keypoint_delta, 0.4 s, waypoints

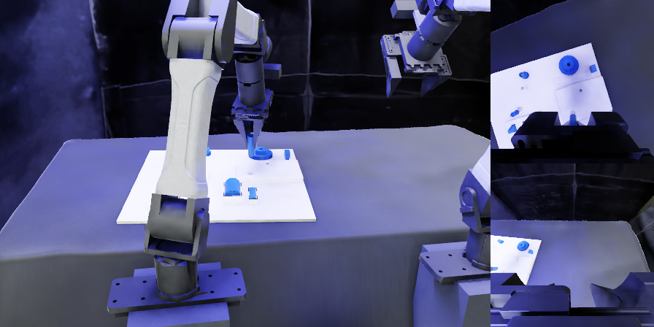R 346 232 966, -10 71 69, 99 1 14, 74. L 12 349 972, 9 94 33, 96 0 -27, 13. Camera 441, 0 38 93, 100 0 0

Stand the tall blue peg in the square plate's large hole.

R500500500500500500500500500 L422507415398504488424493466
